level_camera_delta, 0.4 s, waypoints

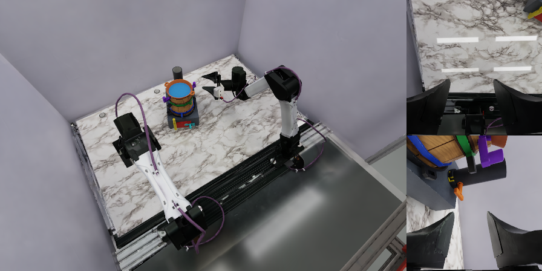R 8 787 833, -100 7 3, -6 -97 25, 63. L -235 706 363, -32 82 47, 83 0 56, 83. Camera 940, 0 85 53, 100 0 0

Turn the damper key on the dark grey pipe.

R538498500454525487520 L500500500500500500501
